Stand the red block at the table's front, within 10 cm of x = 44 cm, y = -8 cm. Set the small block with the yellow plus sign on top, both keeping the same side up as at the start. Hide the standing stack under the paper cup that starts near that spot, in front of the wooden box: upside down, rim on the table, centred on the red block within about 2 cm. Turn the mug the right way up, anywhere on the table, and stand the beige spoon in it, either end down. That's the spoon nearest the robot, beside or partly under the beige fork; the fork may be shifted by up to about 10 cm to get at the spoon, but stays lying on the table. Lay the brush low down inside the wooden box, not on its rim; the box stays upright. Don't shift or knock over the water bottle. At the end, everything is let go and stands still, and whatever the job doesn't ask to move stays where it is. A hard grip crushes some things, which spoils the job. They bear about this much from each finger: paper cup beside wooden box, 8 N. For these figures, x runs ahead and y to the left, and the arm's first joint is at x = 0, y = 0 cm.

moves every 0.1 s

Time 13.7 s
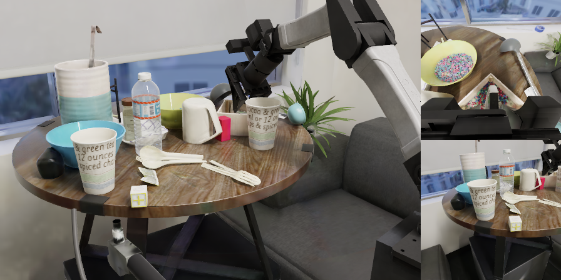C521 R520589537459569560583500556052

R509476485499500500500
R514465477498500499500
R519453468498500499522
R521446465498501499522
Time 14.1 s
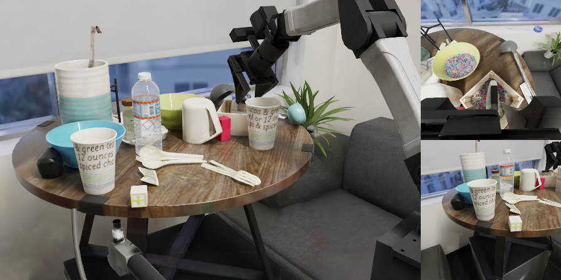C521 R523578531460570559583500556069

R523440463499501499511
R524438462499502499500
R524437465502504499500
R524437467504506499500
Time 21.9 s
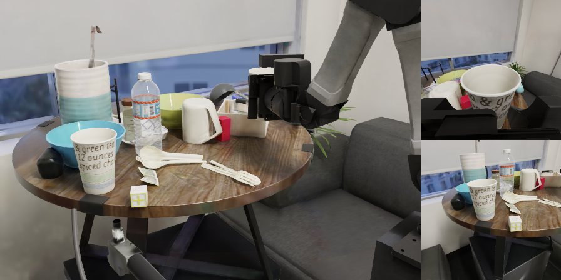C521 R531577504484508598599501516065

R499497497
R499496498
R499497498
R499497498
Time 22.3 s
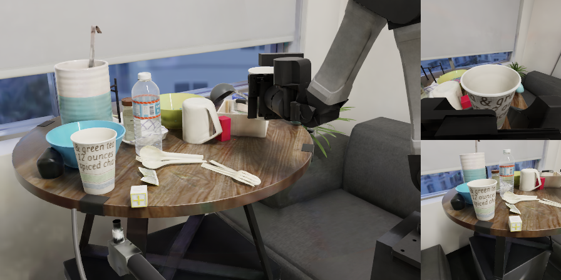C521 R530577504484508598599501516065

hold
hold
hold
hold
R497512492493495502500
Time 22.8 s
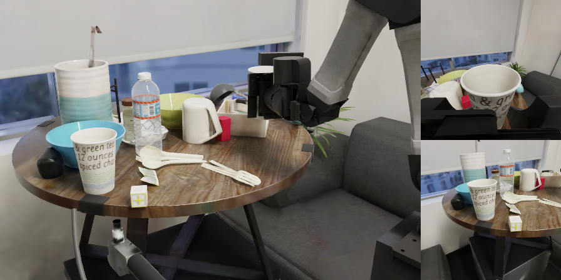C521 R530577504484509598599501516065

R494524484485489503500
R500529470476485507500
R506530460469483511500
R515522454464486517500
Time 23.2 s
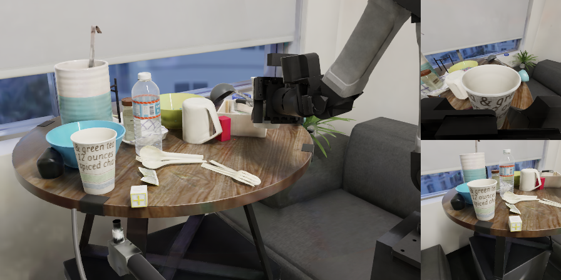C521 R531581495472526592596512526065

R517516452460489521500
R513512453457491524500
R509512453455493525500
R504511459454495525500
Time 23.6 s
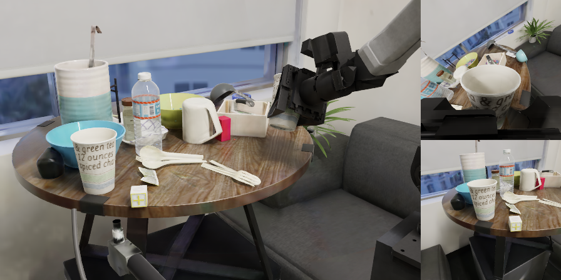C521 R538579485459547579588543520065

R499502466455497526500
R495492475457499528500
R493485481458501528500
R492483486459502529500
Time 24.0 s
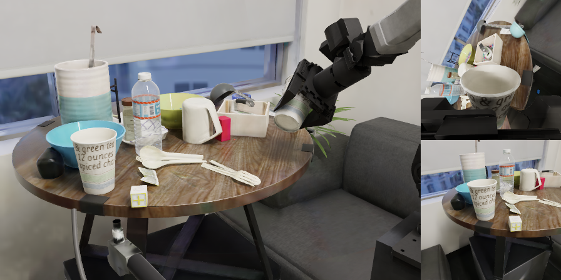C521 R539575480447560560574567498065

R492485489457503529500
R494488491456504529500
R495487493455505529500
R496483496456505530500
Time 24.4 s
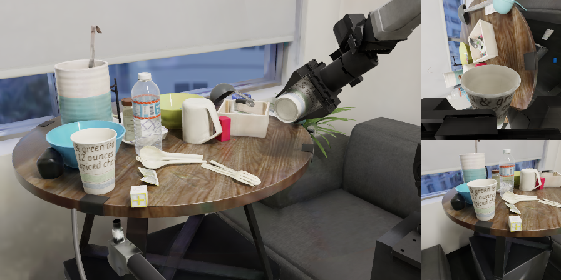C521 R539570481434564540553577465065

R497479500456506532500
R500478504457507532500
R502477506457507533500
R504477510457506533500
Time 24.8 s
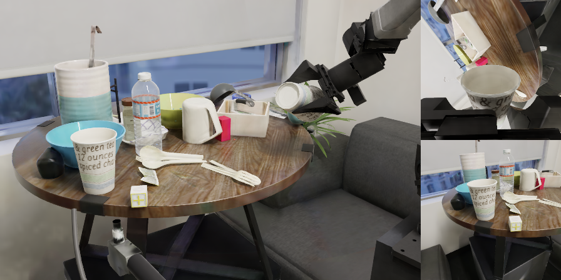C521 R540565483420555523527568432065

R506477513457506534500
R509480516458506533500
R511482518458505533500
R510488525461504530500
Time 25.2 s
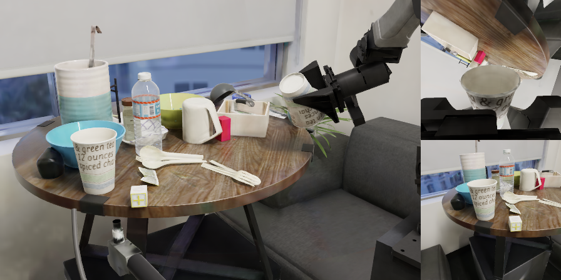C521 R542561488408538511506540408065

R509494532463503529500
R505502540469501525500
R502509547473500522500
R499515550481499517500
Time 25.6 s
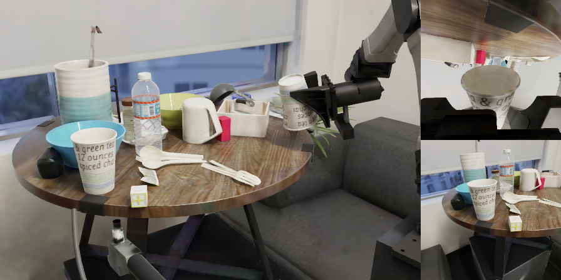C521 R543564501402520504498512401065

R496520549486498514500
R496524538491498510500
R495527528494497508500
R497526513495498506500
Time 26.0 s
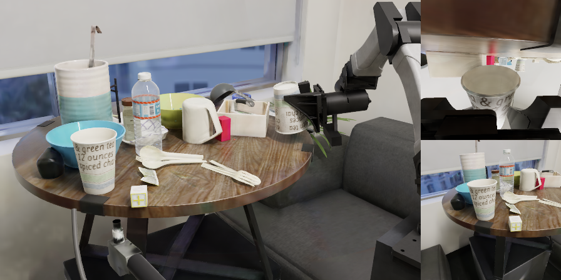C521 R542571513401514501499504400065

R499525506496499505500
R501521501497499505500
R501520500498499505500
R501518500497499504500
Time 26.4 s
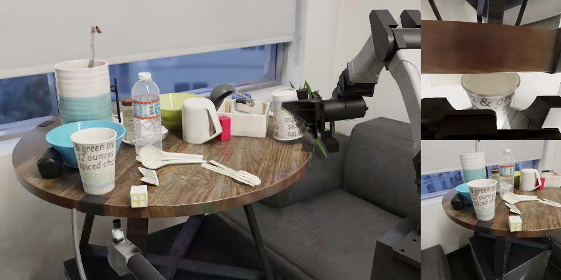C521 R541575513401513501500501400065

R501514501498500504500
R501508501500500504500
R501507502500500504500
R501507501
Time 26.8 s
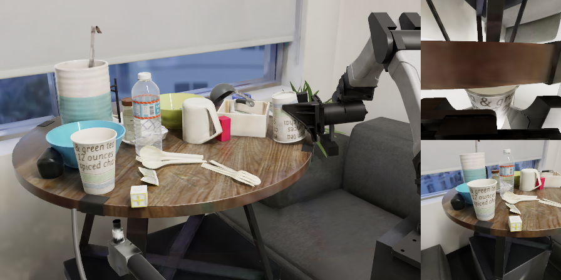C521 R542576513401512501499501400065

R501507501
R501507500
R501507500
R501507500
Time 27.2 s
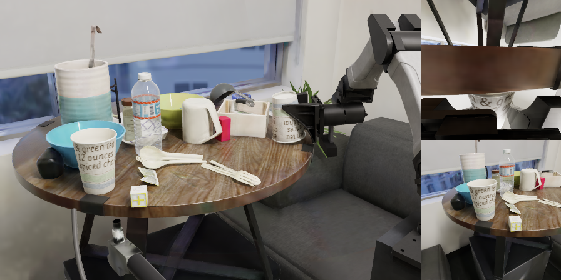C521 R542577514400509500500502400065

R500506500
R500506500
R500506500
R500506500
R500506500
R500505500
R500505500
R499505500
R500505500
R500505500
R500505500
R500505500
R500504500
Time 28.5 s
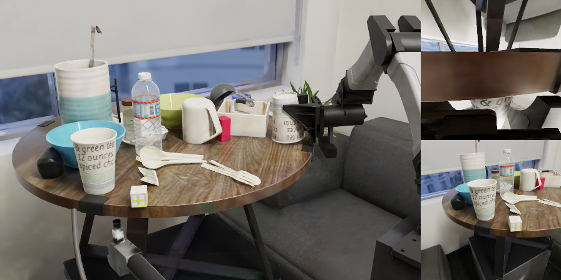C521 R542577514400508500500501400065

R499504500
R499503500
R499503500
R499503500
R499503500
R499503500
R499503500
R499503500
R499503500
R499503500500500499508
